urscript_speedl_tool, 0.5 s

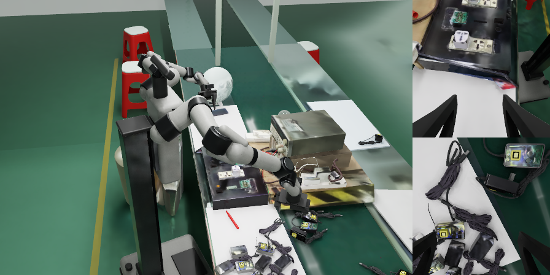R 336 1108 1093, 4 99 13, 95 0 -31, 84. L 21 1052 1822, 20 62 -76, -97 0 -26, 46. Base. Camera 1277, 0 56 83, 100 0 0

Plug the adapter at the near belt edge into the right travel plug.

speedl(in_tool([0.000, 0.000, 0.000, 0.00, 0.00, 0.00]), a=5) # right
rq_move(17) # right
speedl(in_tool([0.000, 0.000, 0.000, 0.00, 0.00, 0.00]), a=5) # left
rq_move(126) # left
set_base([0.042, 0.003, -0.007])
